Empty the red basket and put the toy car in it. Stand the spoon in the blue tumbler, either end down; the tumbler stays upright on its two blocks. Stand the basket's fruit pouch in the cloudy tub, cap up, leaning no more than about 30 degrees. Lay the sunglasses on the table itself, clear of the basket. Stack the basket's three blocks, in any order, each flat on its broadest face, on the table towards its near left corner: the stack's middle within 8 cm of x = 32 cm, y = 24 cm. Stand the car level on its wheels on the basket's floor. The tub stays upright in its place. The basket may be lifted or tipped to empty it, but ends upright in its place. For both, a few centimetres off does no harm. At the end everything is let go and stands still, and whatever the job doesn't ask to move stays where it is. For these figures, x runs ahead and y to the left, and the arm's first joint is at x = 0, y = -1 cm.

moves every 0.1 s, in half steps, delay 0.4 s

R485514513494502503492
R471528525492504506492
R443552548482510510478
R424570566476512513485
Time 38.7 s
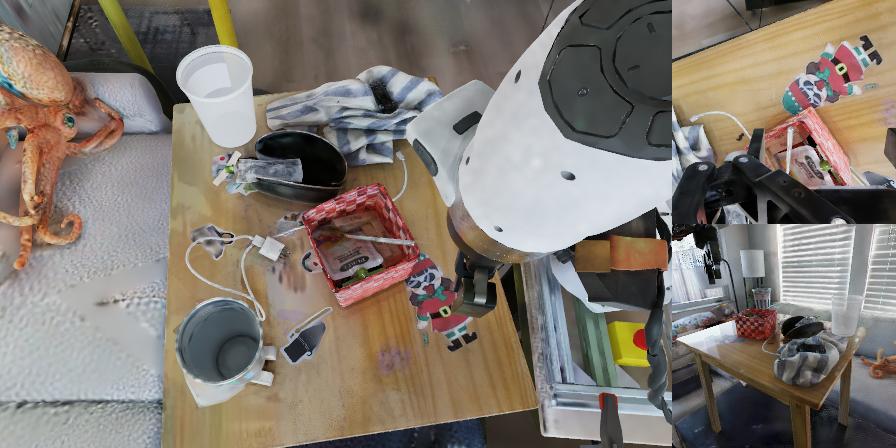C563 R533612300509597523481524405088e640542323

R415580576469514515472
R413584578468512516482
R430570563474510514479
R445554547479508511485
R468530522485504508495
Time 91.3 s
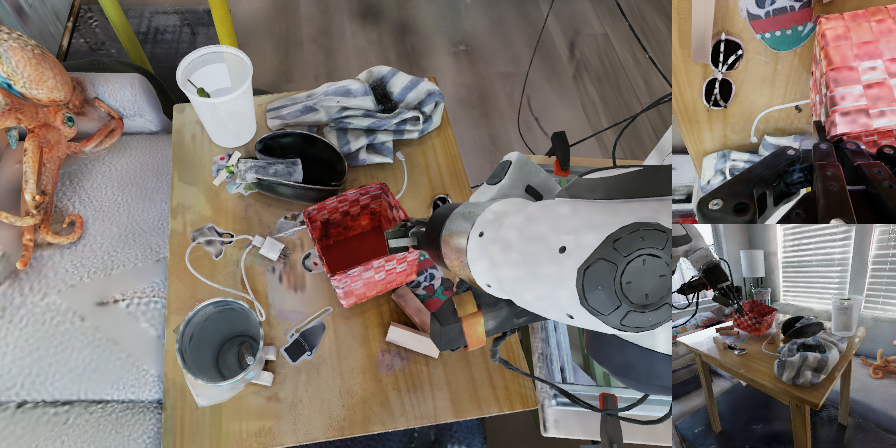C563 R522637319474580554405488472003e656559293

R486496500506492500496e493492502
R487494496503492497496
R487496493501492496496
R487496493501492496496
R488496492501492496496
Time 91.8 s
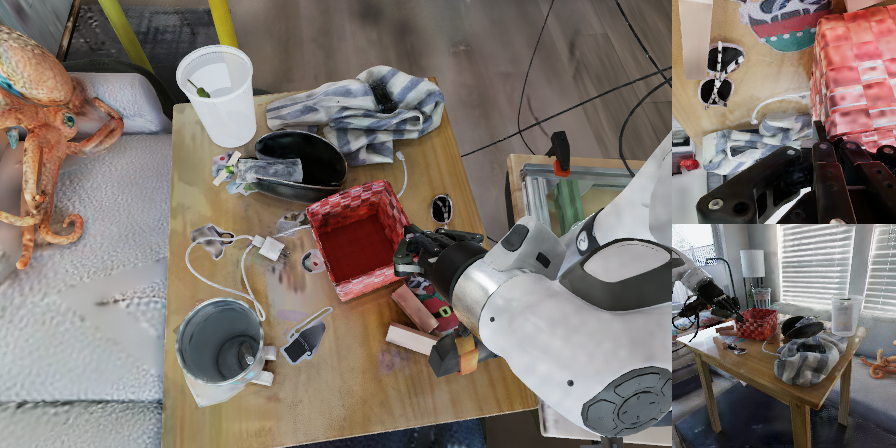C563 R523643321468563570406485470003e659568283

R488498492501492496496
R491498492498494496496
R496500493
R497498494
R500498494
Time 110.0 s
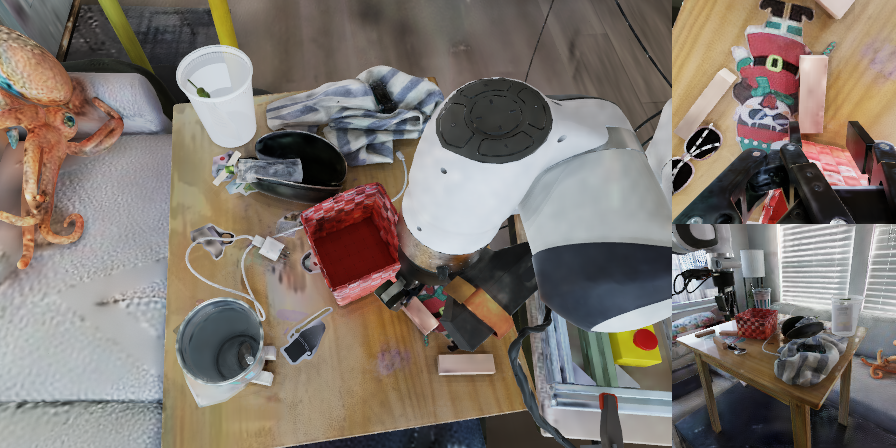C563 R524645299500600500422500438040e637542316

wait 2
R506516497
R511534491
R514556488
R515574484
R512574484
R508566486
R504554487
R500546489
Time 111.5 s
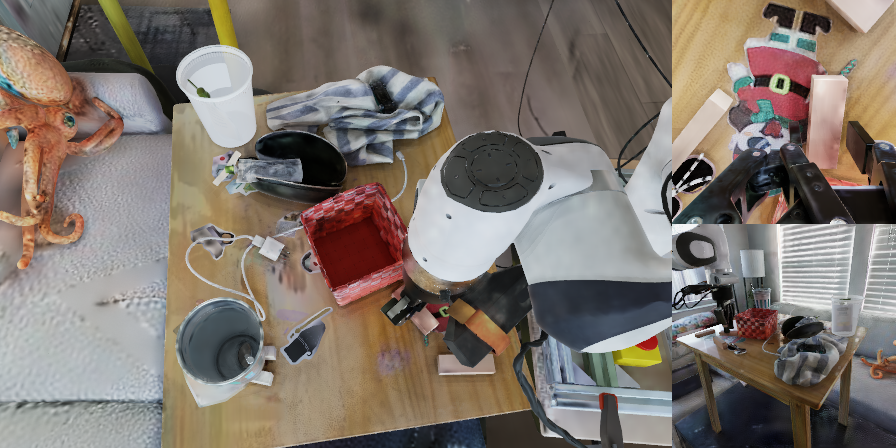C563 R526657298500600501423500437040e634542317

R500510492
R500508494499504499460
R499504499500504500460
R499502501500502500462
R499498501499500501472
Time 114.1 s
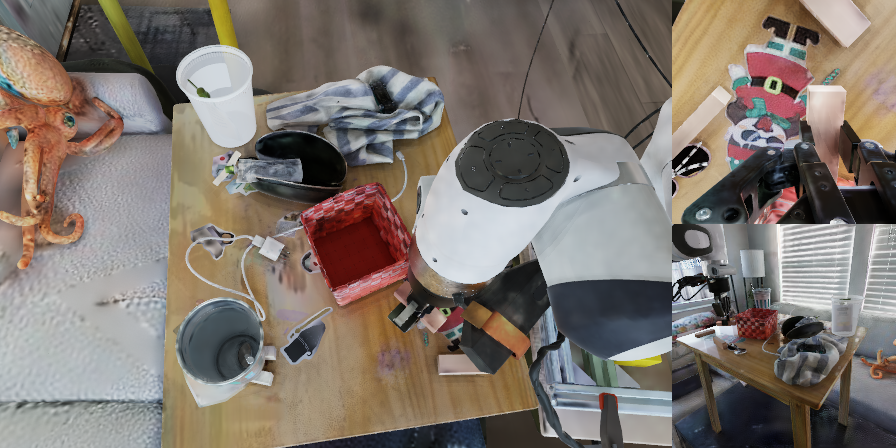C563 R527649294499600500430499429024e639543316

R550504459500426497490
R551508457500426497490
R544530465500444497490
R536548471500462497490
R519552485500480500490
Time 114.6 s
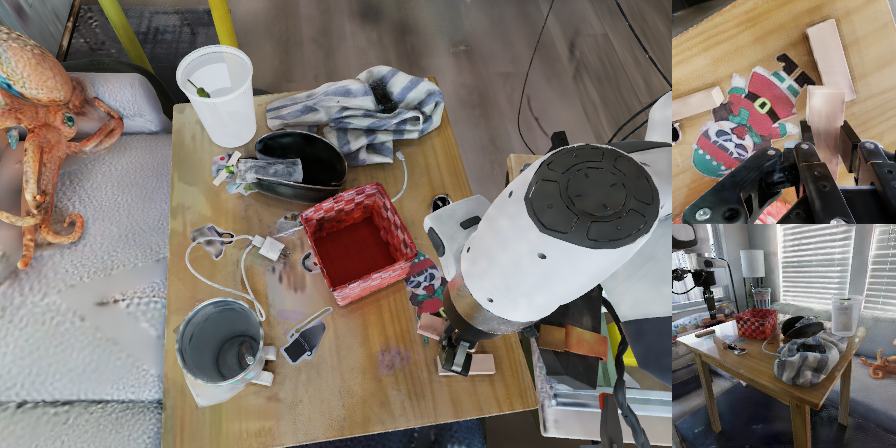C563 R535645284499600500470500405024e645544320

R510550493500490500490
R503544494
R498538493
R497528492
R497518492
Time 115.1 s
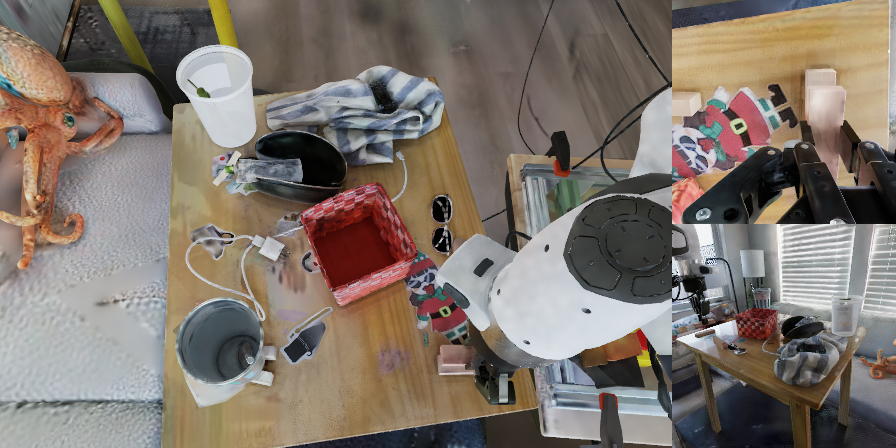C563 R542650278500600500499500400024e646544323

R497512492
R497508492
R497506492
R497506492
R498506493
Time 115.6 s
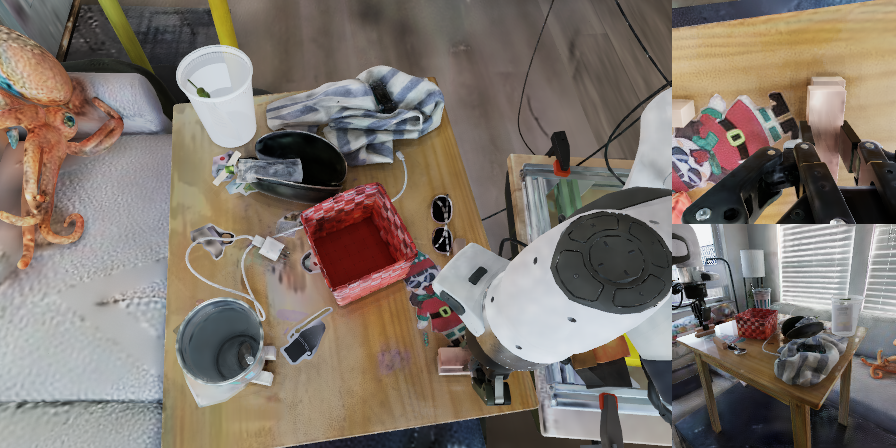C563 R542655279500600501500501400024e644543322

R500506494
R500504497
R500500497
hold
hold
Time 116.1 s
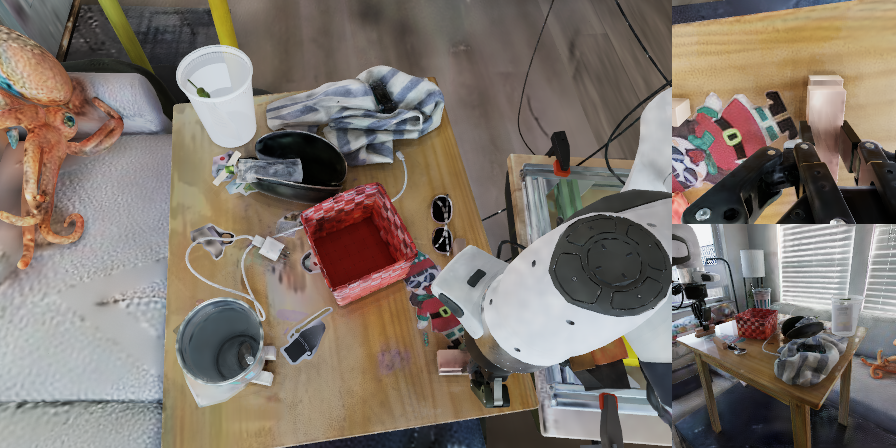C563 R542655278500600500501500400024e643543322

hold
R500498500500500500515
R499498501500500500515
R499498501500500500515
R499498501500500500510
hold
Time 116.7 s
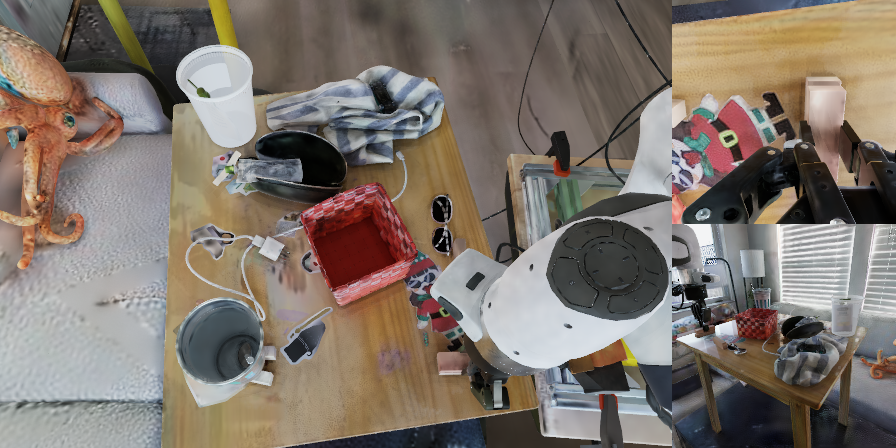C563 R542656277500600500501500400024e642543323

hold
hold
hold
hold
hold
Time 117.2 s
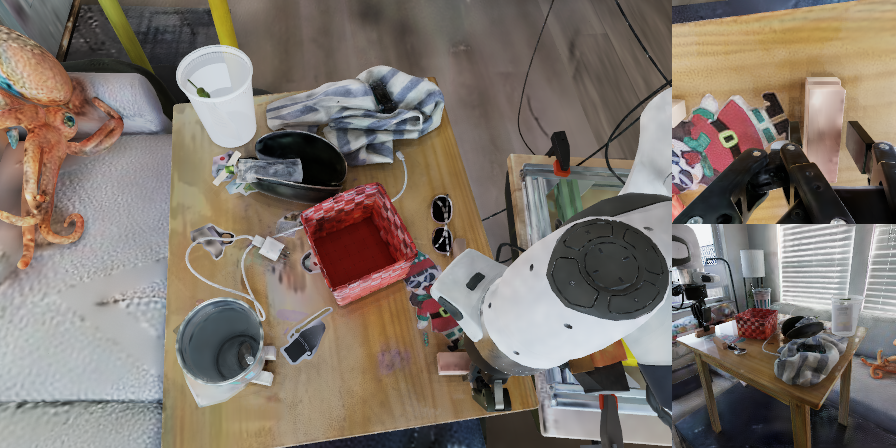C563 R542656277500600500501500400039e643543323

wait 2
R501480501
R501460501
R505438521502500504500
R511420544502500507500
R519432581503502517516
R526448612505502524516
R532474635507502531535
R540492647507502537527
R538504646507502537529
R535512640505502535521
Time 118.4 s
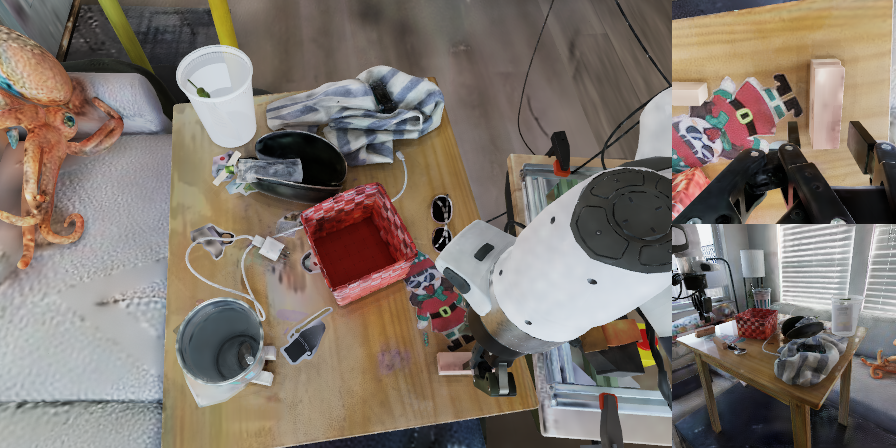C563 R540646281496600498498498400046e651546325

R527516617505500530512
R521518594503498523500
R512514563505496515500
R504510542506498511500
R499506530504498507500
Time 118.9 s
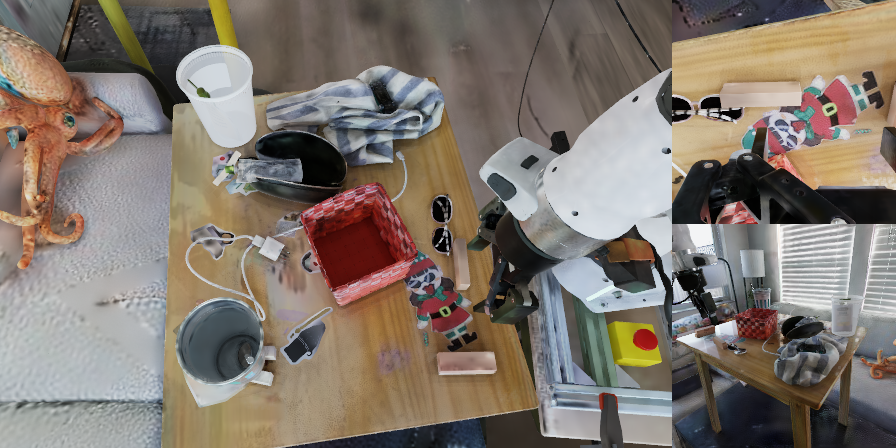C563 R545643304480598499494498400086e673559329

R496504521504498504500e510512493
R496504516e505508494
R498506514
R498506514
R499504513
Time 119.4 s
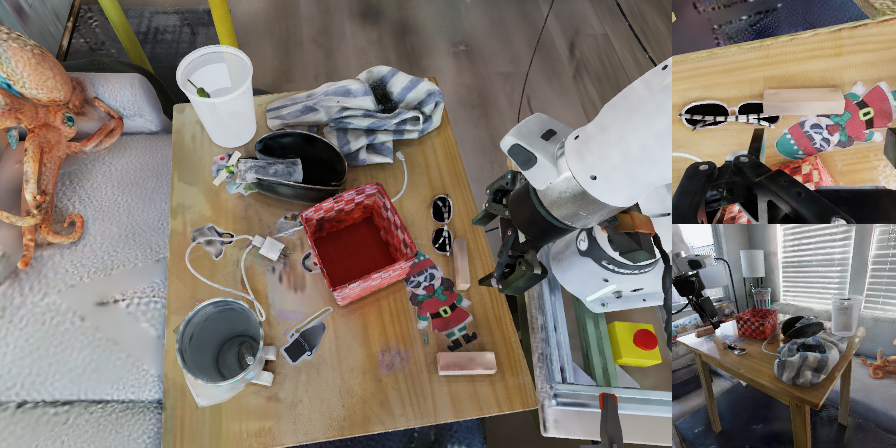C563 R547645312473596500495498400087e683569329

R499500510
R500498506
hold
hold
hold
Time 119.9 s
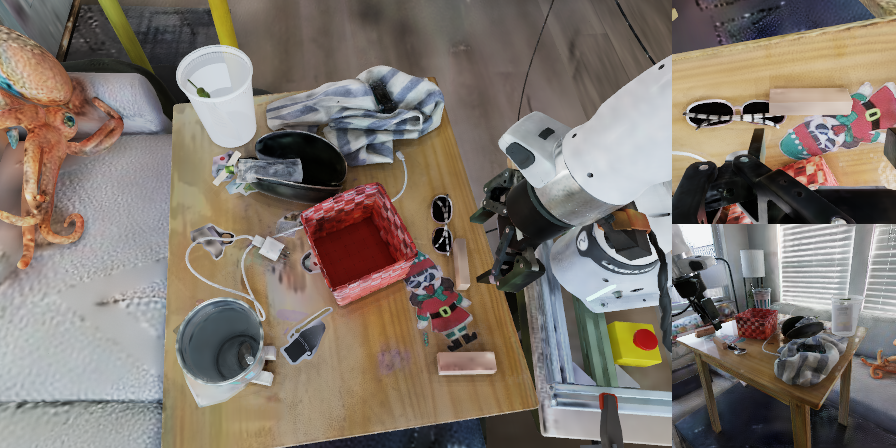C563 R547646313472596500496499400087e683570329

hold
hold
hold
R500520497
R499538499
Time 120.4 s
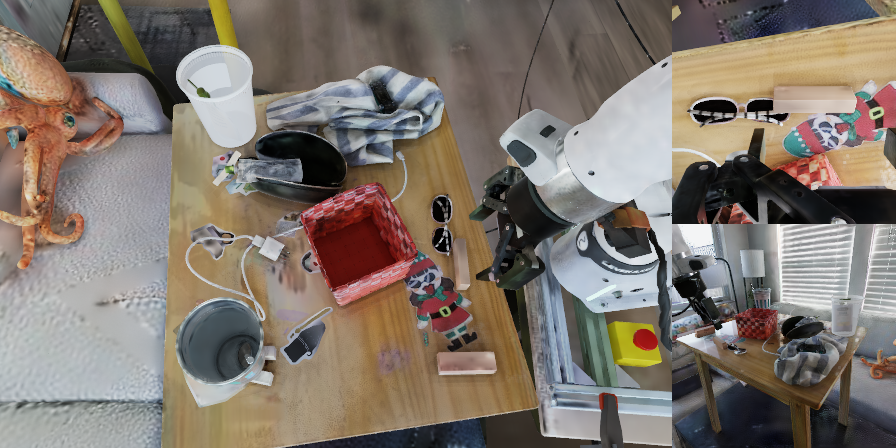C563 R546645314471596501496500400087e684571326

R497558500e494652200
R493570513e476718167
R492564520e463746204
R491552516506500505500e452756268
R489532509506498508500
R490518496505496510500
R492504485502496510500e467688447
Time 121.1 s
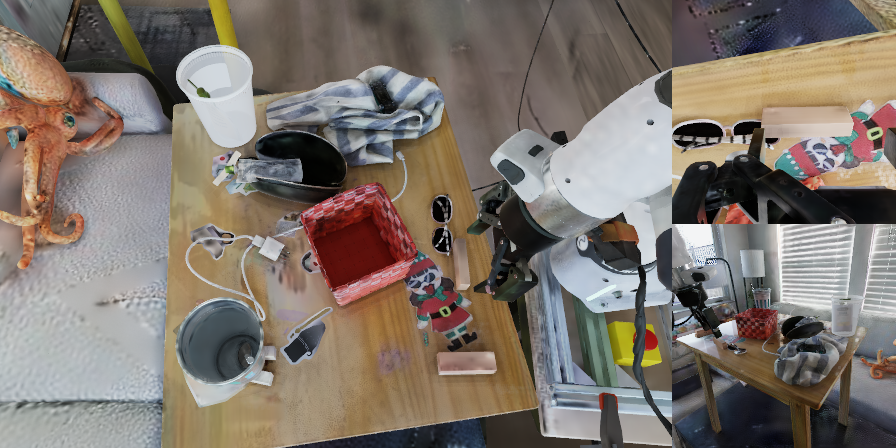C563 R547654312474597499495498400087e683582301

R492496482500496508500e479632475
R491492483499496507500
R492492482497494506500
R492496482496494504500
R492498482494494503500
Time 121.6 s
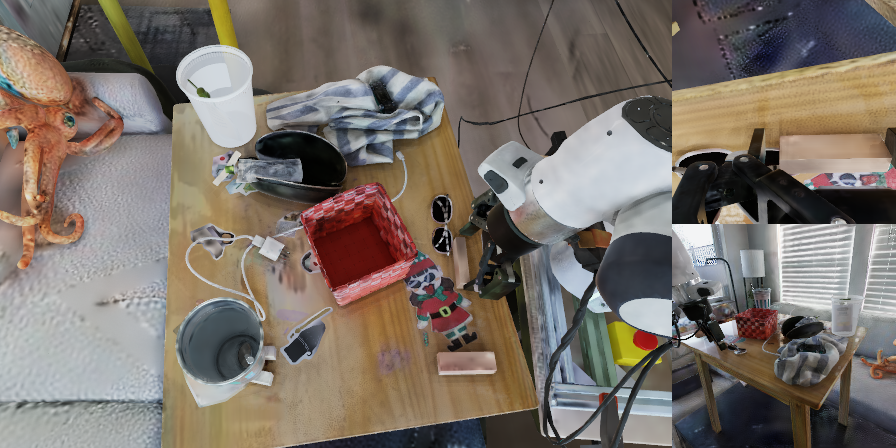C563 R547662316474597503493501400087e674617271

R491498486497496503460
R491496495500498503460
R492494500502500504460
R492492503504500504460
R494492503504500504460
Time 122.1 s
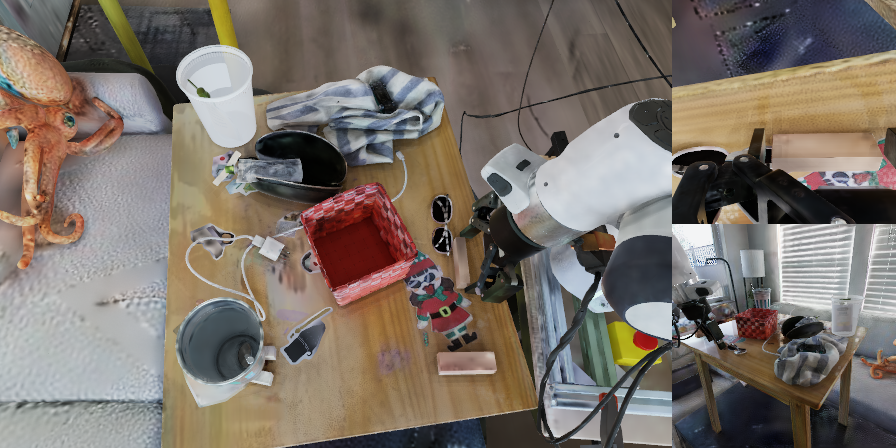C563 R547662314473596501495500400086e673624270

R494492503504500504460
R494492503504500504460
R494492503
R494492503
R494492503
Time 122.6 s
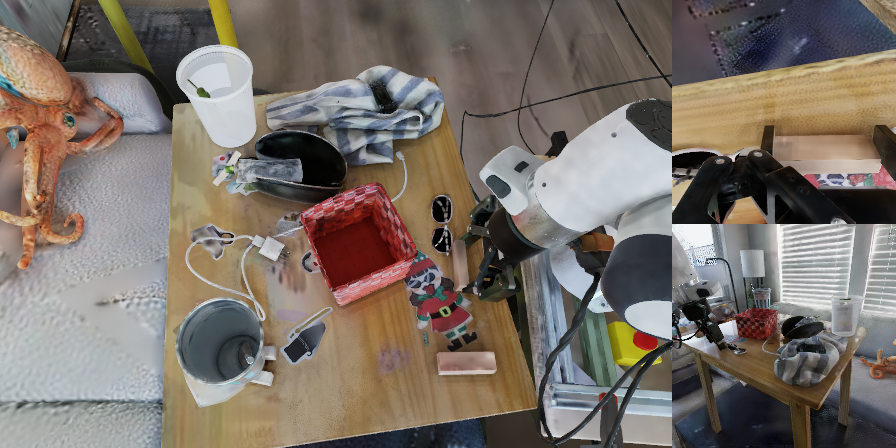C563 R547662313473596500496499400074e673625270

R494492503
R496492504
R496492504
R496492504
R496492504
R496492504
R496492504
R496492504
R496492504
R496492504
R496492504
R496492504
R496492504
R496492504
R499468501
R499442499500502503490
R498404482488512492490e468394478
R496376463475522479490e438332469
R498390446459532462490
R506430432439540442490
R506480432426546427490
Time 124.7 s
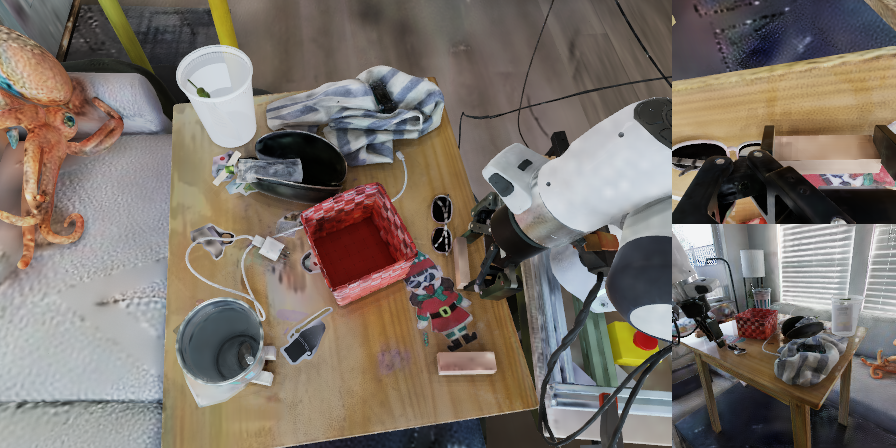C563 R547658314472596502495501400074e672624269

R502506433414548422490e356204507
R501516432409548422490e358202534
R504516426404548424490
R503512418400548425490
R500506412400548428490
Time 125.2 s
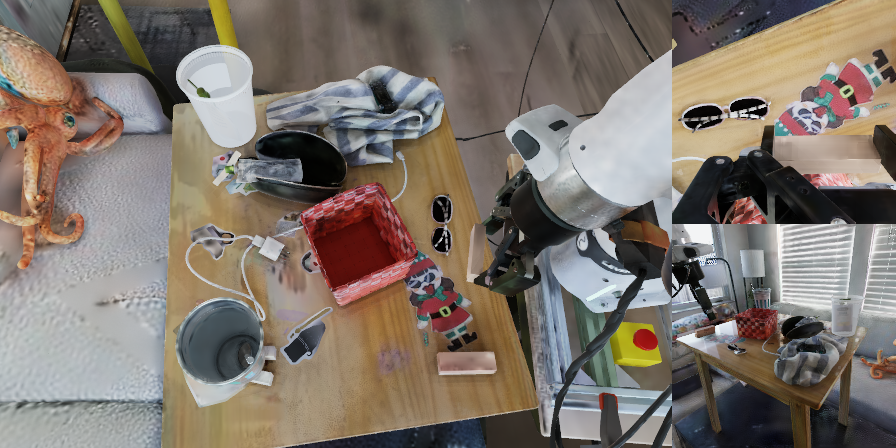C563 R545638307479598498473493404074e661613262

R496502408399548429490
R495498410400548431490
R493492411399550432490
R493486411399550435490
R492480413399552435490e405320639
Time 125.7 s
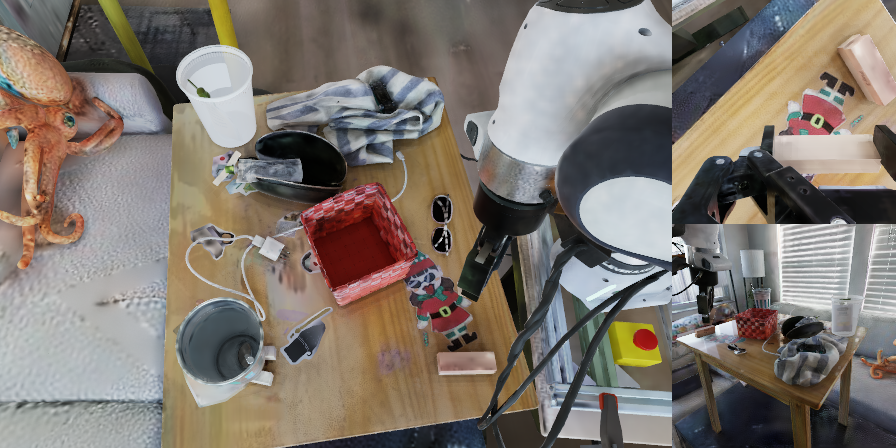C563 R545640300502595469439476424074e644589260

R495478412398552436490e415330643
R497476412398552436490
R499474414398554436490
R497494412405548441490
R497512412411542446490
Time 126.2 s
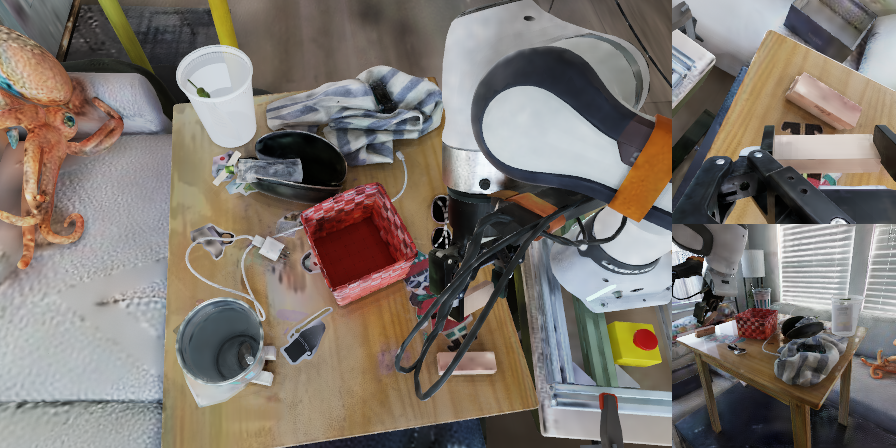C563 R543642290510577437413476457074e632573266

R501520426425530457490
R501520443438520466490
R500508456448514476490
R497500462451510482490
R499494463456508486490e434408631
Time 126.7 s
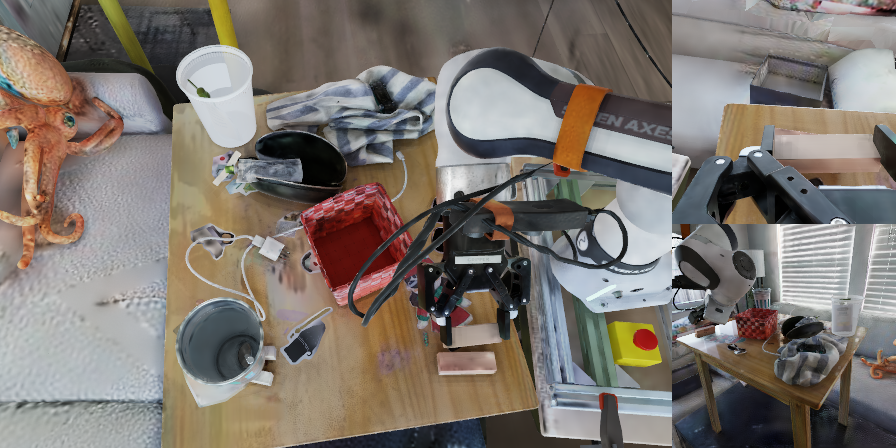C563 R542646279503550414401489490074e626563273

R500494462460506487490
R500494462463504490490
R503494462466504490490
R503494462467502491490
R505494463467502491490
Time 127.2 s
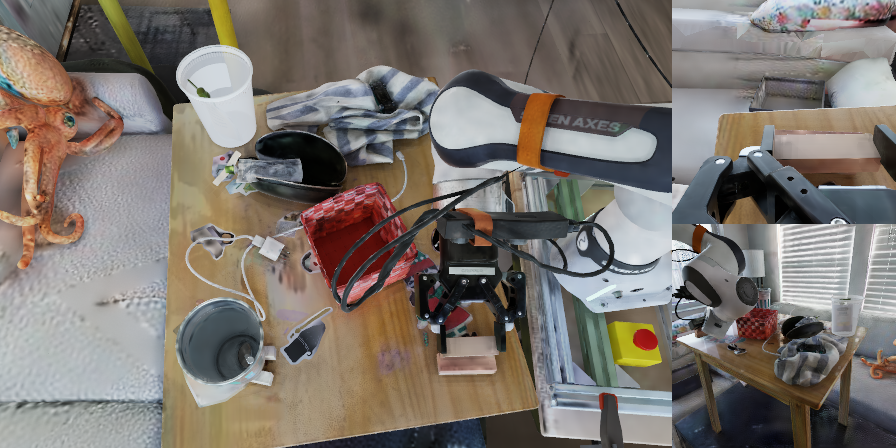C563 R542650278501542409400496497074e620559278

R505494463469502492490
R505494463467502491490
R505494463467504491490
R506494464467504491490
R506494464467504491490
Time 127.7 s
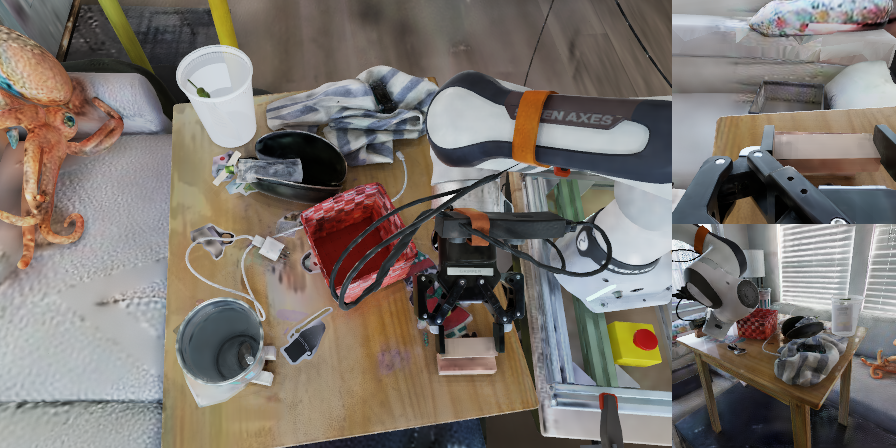C563 R541650277501540409400497498074e619557280

R506494464467504491490
R506494464467504491490
R506484464467504491490
R506474464467504491490
R506474464467504491490
R506474464467504491490
R506474464467504491490
R506474464467504491490
R507474466467504491490
R509474470467502488490
R511476474467502488490
R509476476468502487490
R508476477470502488490
R506476479473500491490
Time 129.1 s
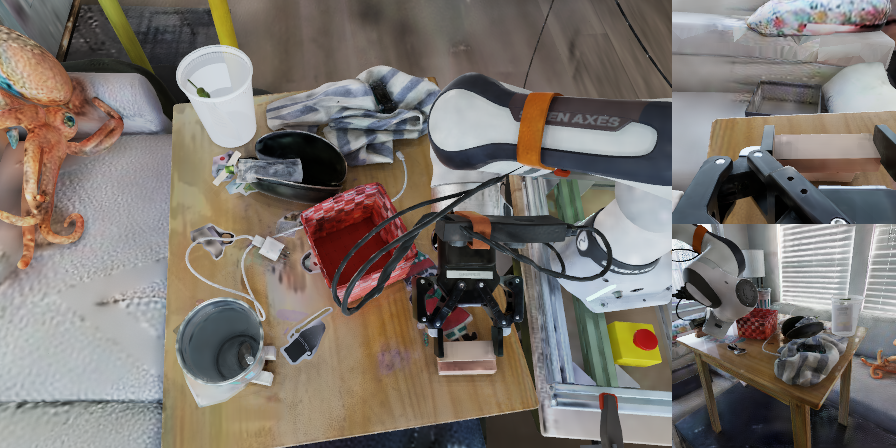C563 R541650276500540408400495498074e620556281

R507478481477500492490
R504480484481500493490
R502484489486500495490
R503490491491500497490
R501494496
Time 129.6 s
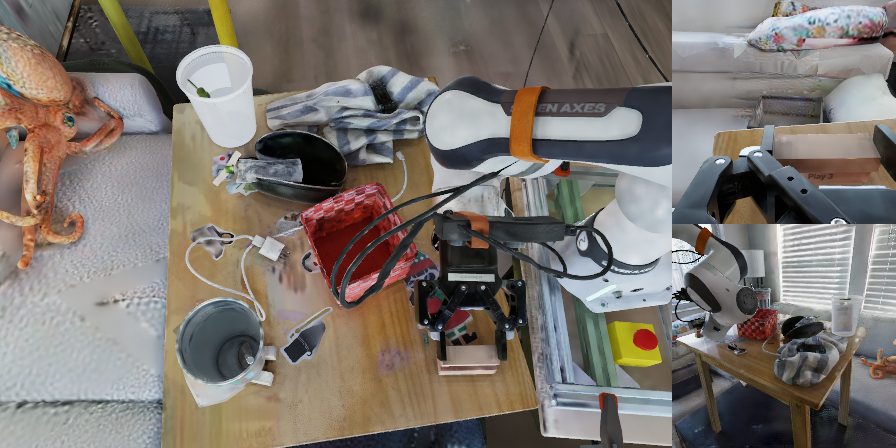C563 R541649275500534406400498499074e619553286

hold
hold
hold
hold
R500506503
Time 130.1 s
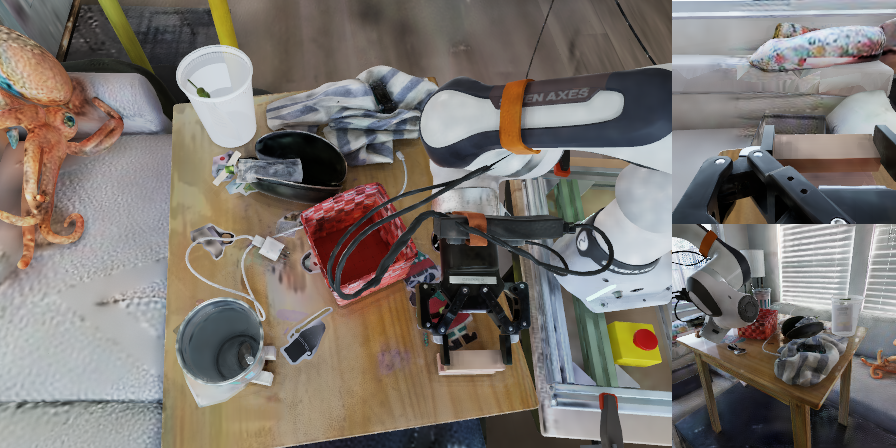C563 R542647273500526404400500500074e616549292

R500512503
R500516503
R500522506
R502522504
R501518501
R503514500
R501512499
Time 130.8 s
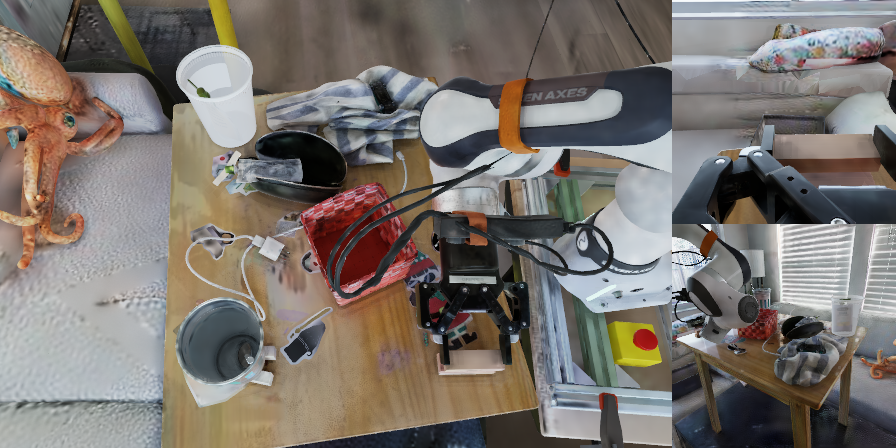C563 R542647273500526404400499500074e616549292

R501510499
R501510499
R501508499
R500504500
hold
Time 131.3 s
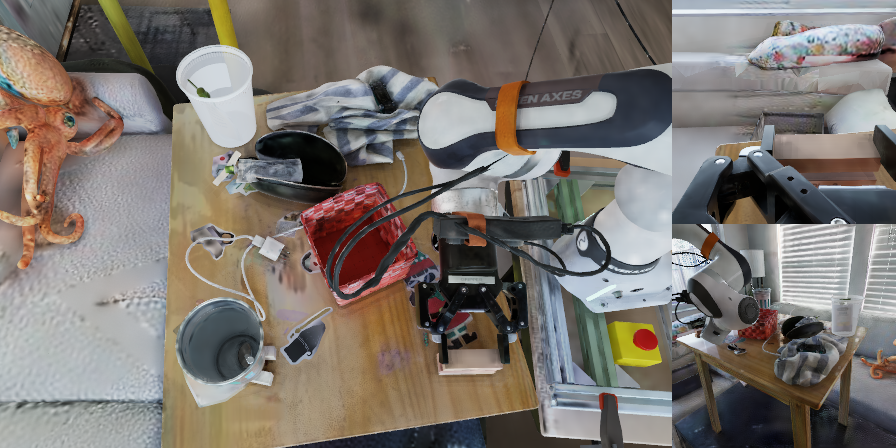C563 R542648274500527404400499500074e615549292

hold
hold
hold
hold
hold
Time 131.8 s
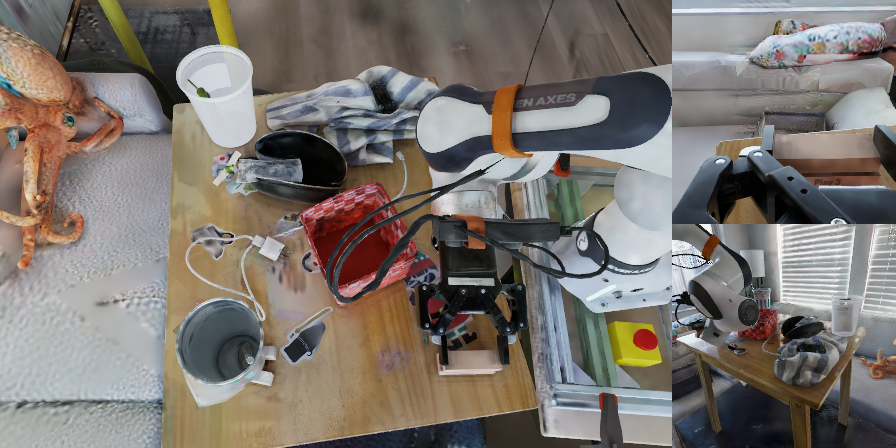C563 R542649273500527404400500500074e614549292

hold
hold
R501502501501498499514
R503502500501498499513
R503502500501498499513
R501500501501498499509
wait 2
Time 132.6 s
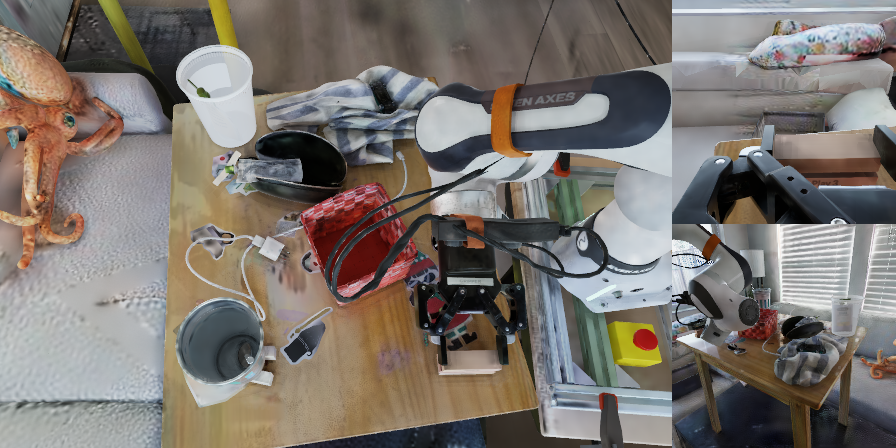C563 R542649273500527404400499500076e614549293

hold
hold
hold
hold
hold
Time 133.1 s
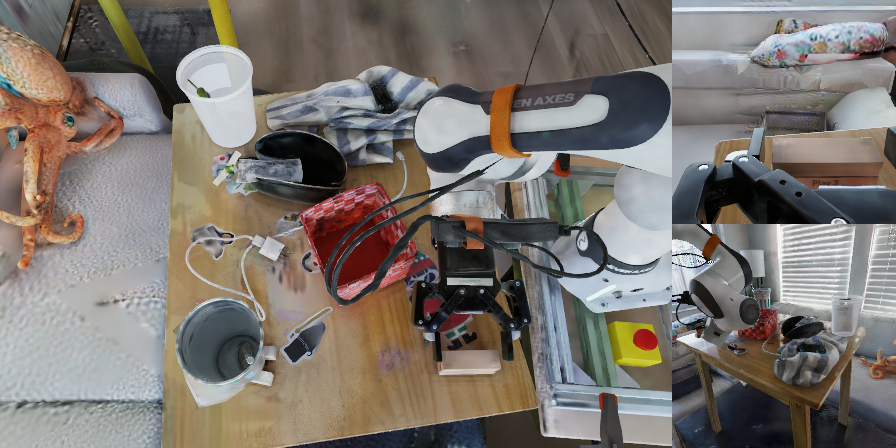C563 R542649273501528404400500499088e614549293

R502478504
R500456508
R501420525503500500500
R504392539509498503500
R507376554517496505500
R510370559524496506500
R513370562527494506500
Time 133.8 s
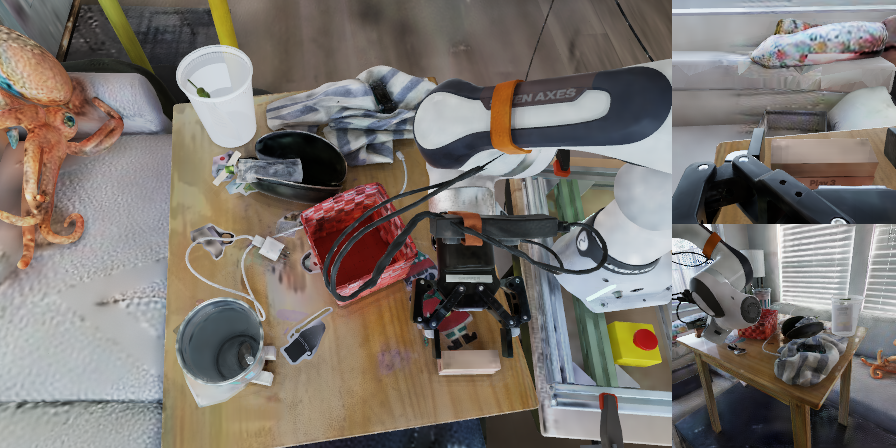C563 R541647275501527404400501499088e615549292

R513372562530494506500e554532457
R512384572534494507500e537520475
R507392583537492507500
R503412599544490509490
R498432613550488508490
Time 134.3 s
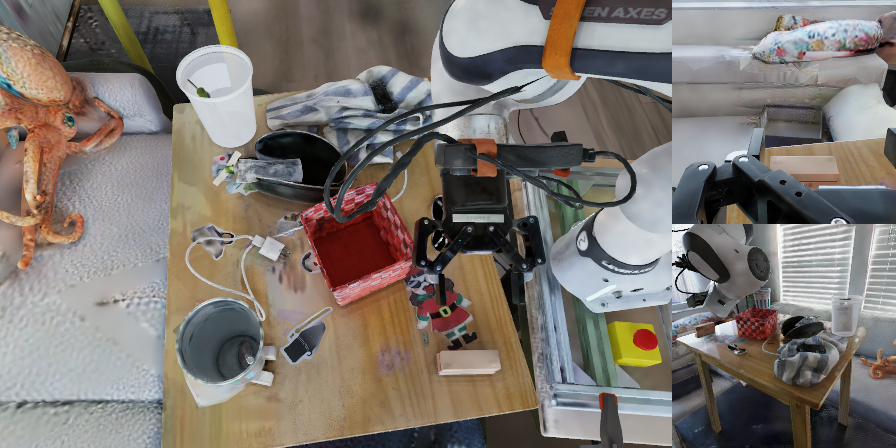C563 R540626287502536407400499498088e622552286

R492454625555488508484
R488472632560486512492
R481486636561484514486
R480490638563482515493e488492510
R479494636563480512486e490494507
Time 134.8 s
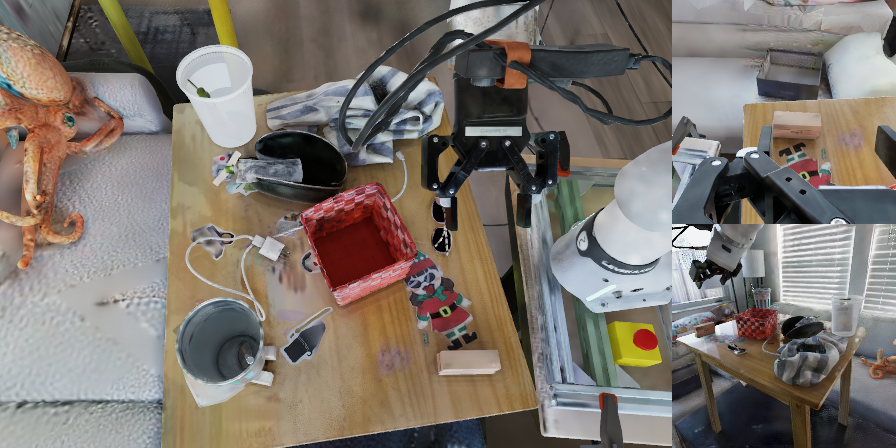C563 R540611306503561421400497494077e625554285

R477496635563480512492
R477496635561480511486
R477498635561480511492
R476510634560480510488
R473520631557480510494
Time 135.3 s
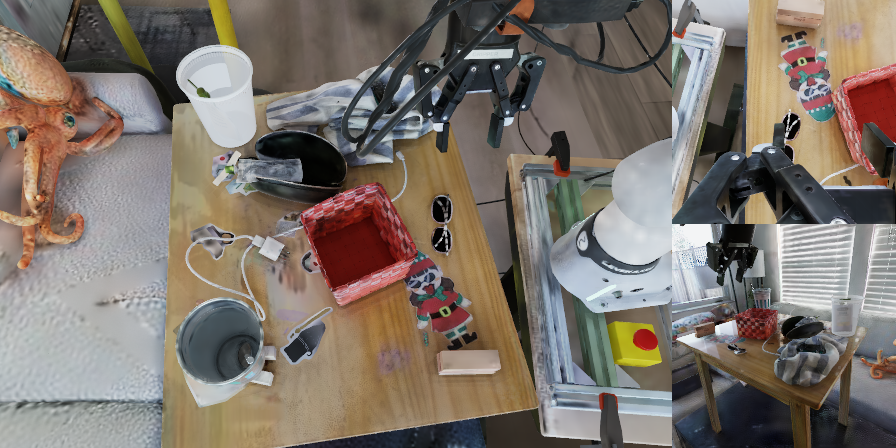C563 R537609334502589454401496487057e621553285

R470540623548482507493e481510488
R468560616543486504500e479504496
R466582603533488503500
R460596595523488502500
R459602588516490501500
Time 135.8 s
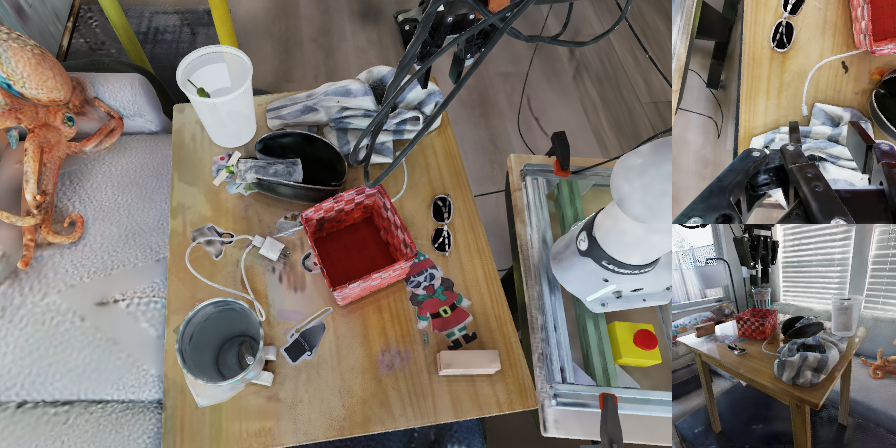C563 R530610361498600492403496477040e617554285

R459602585513490501500
R467586567508490500500
R473570552506492500500
R485544527503492500500
R495526511500494500500
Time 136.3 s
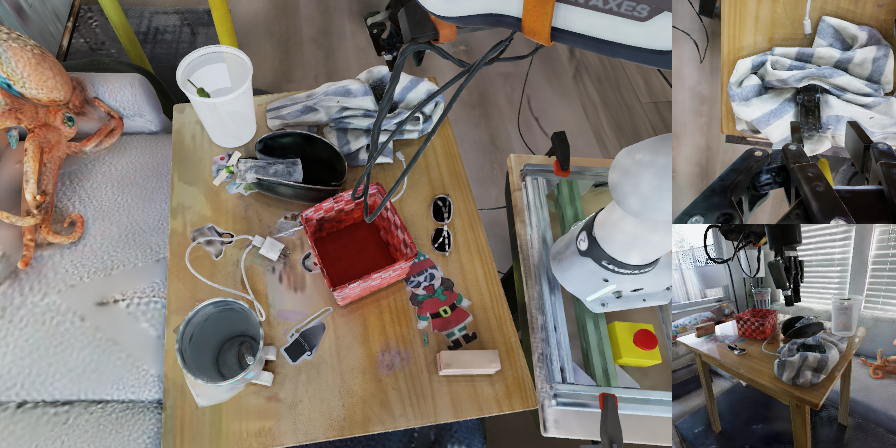C563 R522623381496599513404499473038e611553287

R501514501499494499500
R506510497
R506508497
R504508496
R504508496
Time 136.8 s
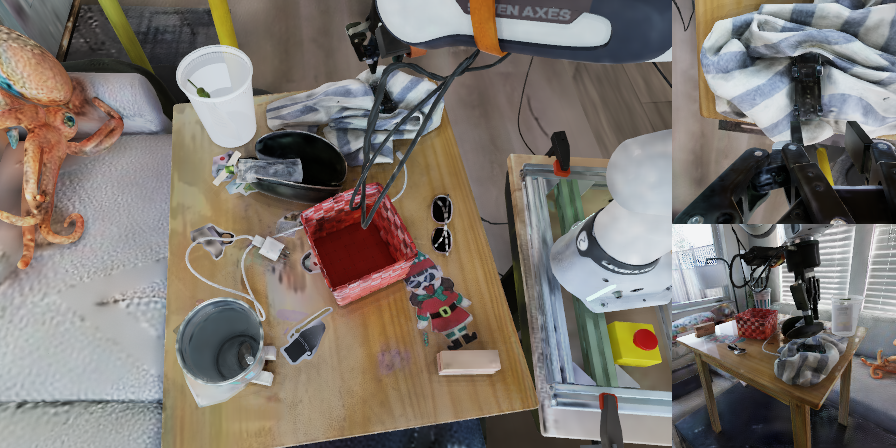C563 R517632389495598517404499472038e605549294

R506508497
R506506497
R504504498
hold
hold
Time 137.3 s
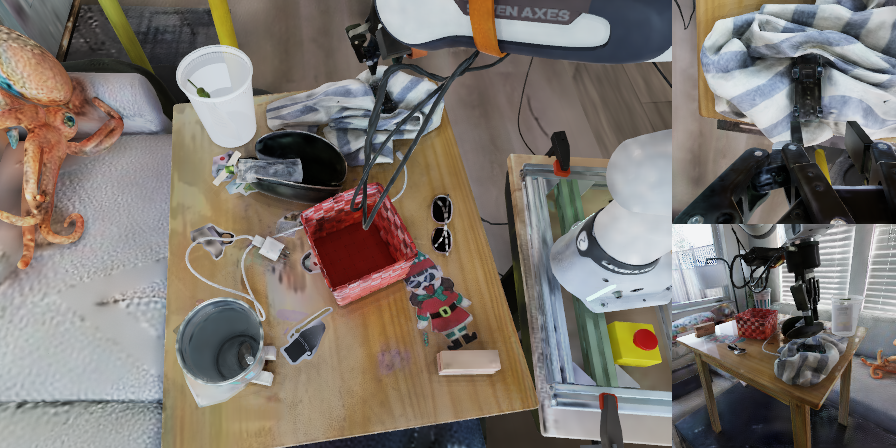C563 R517633389495598517405500470038e605549294

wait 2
R500504497513500510500
R503512494523502516500
R507518487535502524500
R516522480542502528500
R523520481546504530500
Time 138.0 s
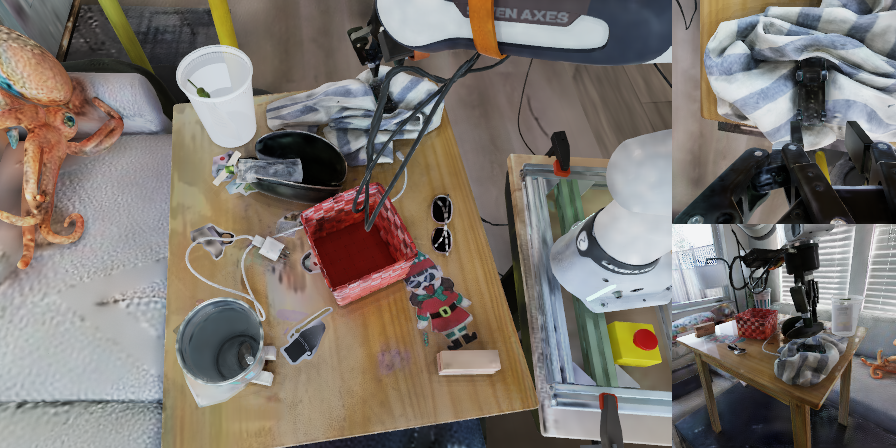C563 R518634389495598517405500469038e606550293

R529518484549504530500
R531516488550506531495
R529516489550508531495
R527520489546508530495
R524522489540508527500
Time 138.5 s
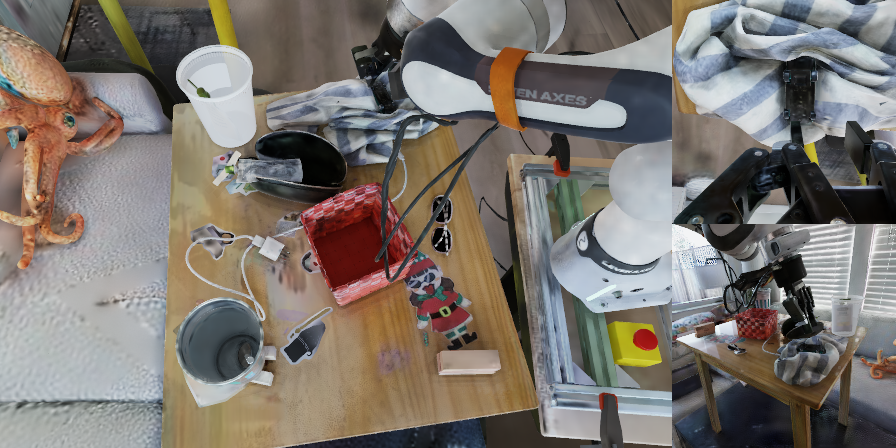C563 R516638388480592535406492467038e612555284

R518516492529506522500
R513514495517506514500
R506512497507504510500
R500512497502504507500
R496516496499504507500
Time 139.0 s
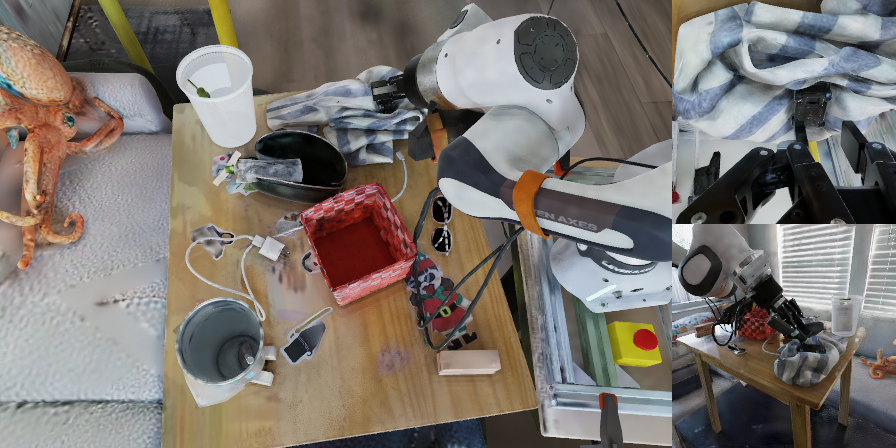C563 R519643386466574559407486465032e620564272

R496520496497502506500
R494524495496502504500
R494520495496502504500e482494505
R493516496496504504500e484498502
R493510496
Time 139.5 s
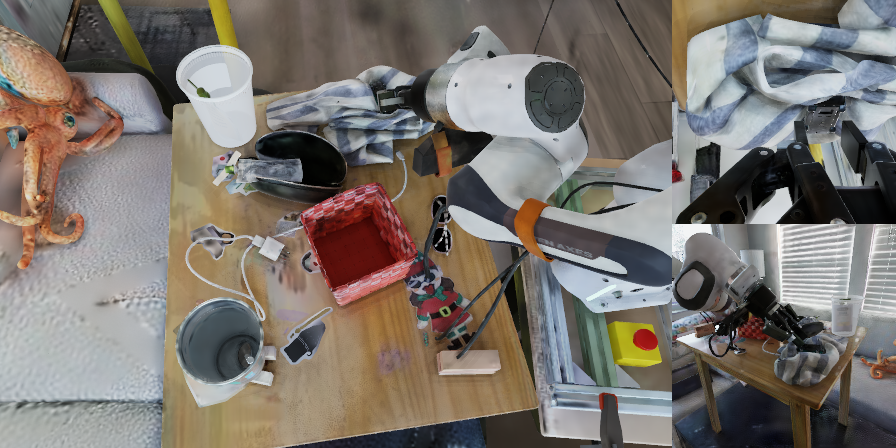C563 R521645386465568564408485465032e620566270

R491506497
R490502496
R490502496
R490502496497500503468
R491502497496500502468
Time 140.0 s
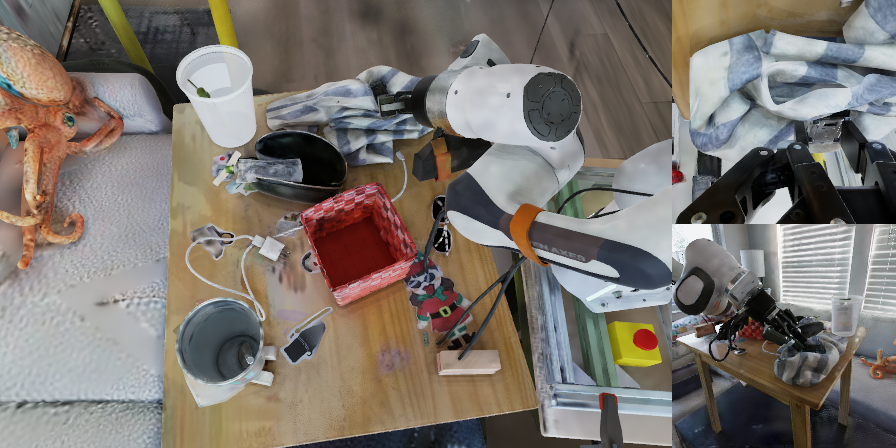C563 R522648386465568564407484466032e619566271

R494504497497500500470
R496504496497500500479
R497504497497500500489
hold
hold
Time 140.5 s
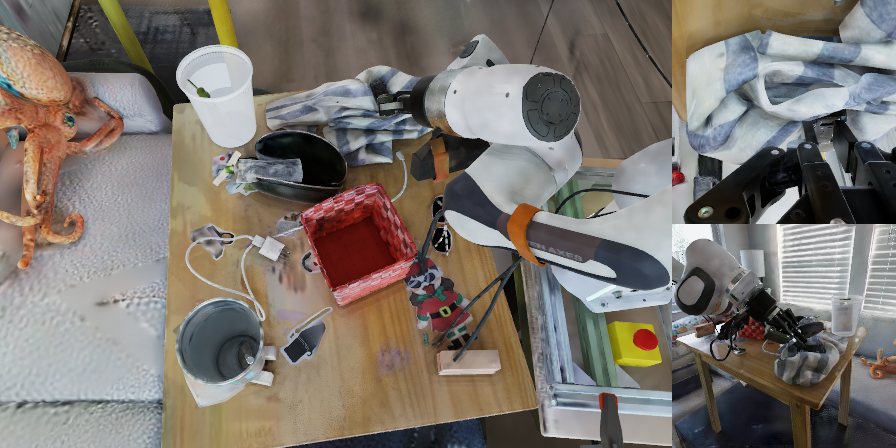C563 R521648386464568564407483466016e618566271

hold
hold
hold
hold
hold
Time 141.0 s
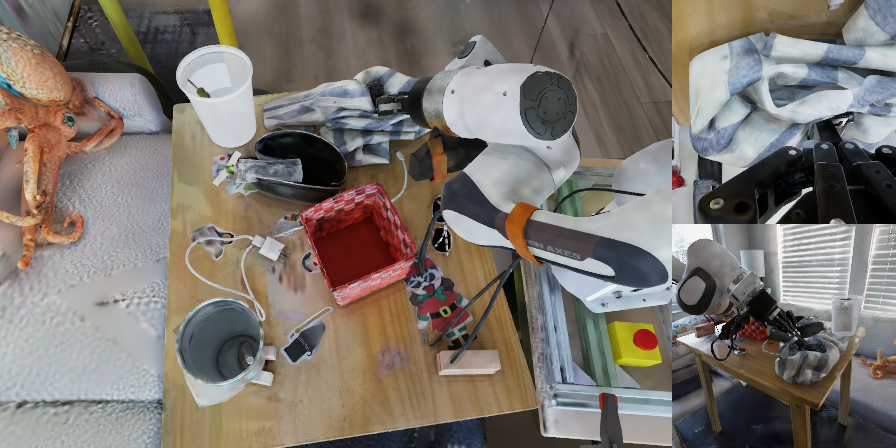C563 R520648385464568564407482467002e618565271

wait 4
R501486501500500500514
R501472501500500500513
R501460499500500500531
R501450499501498499522
R504458498504498498519
R507468498506498497513
R510480498507498496500
R511486500507500496500
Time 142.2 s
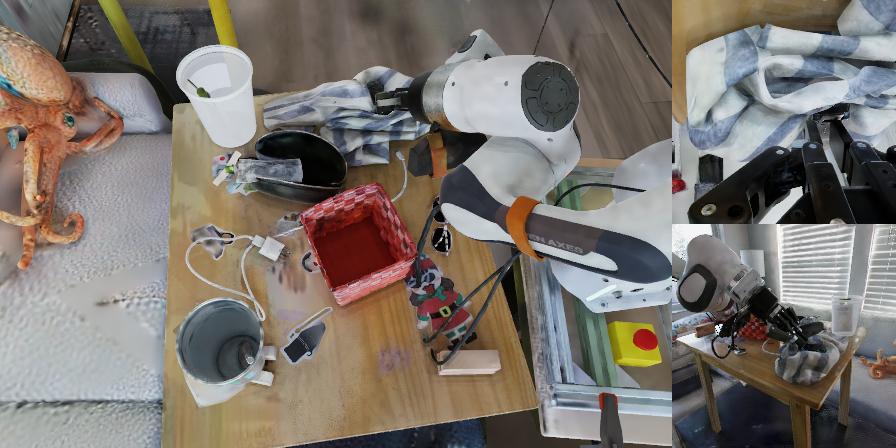C563 R520646386464569562407481467018e618565271

R510488501504500496500
R510490501504500496500
R510490501
R507494501
R506496500
